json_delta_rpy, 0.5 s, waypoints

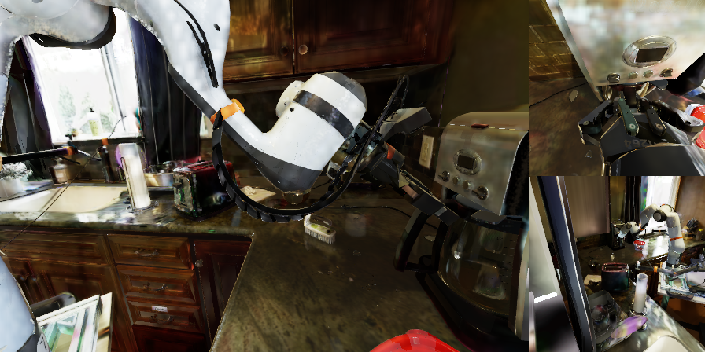R 668 -276 551, 50 -61 -61, -77 -64 0, 25. Camera 229 -405 733, 50 82 -27, 84 -53 -6

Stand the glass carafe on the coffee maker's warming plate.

{"arm": {"position": {"x": 2.4, "y": -2.5, "z": -0.9}, "rotation": {"roll": 0.4, "pitch": 0.3, "yaw": -0.4}, "grip": 0.00}}
